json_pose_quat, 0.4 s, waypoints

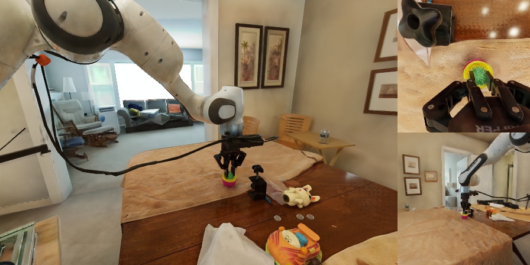R 695 -77 65, 0 1 -100, -91 42 0, 26. Camera 204 -451 405, 63 73 -26, 75 -66 -2
{"arm": {"position": [0.695, -0.077, 0.065], "rotation": [0.001, -0.540, 0.842, 0.003], "gripper": 0.026}}

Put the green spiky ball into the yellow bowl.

{"arm": {"position": [0.694, -0.077, 0.065], "rotation": [0.002, -0.534, 0.845, 0.002], "gripper": 0.040}}
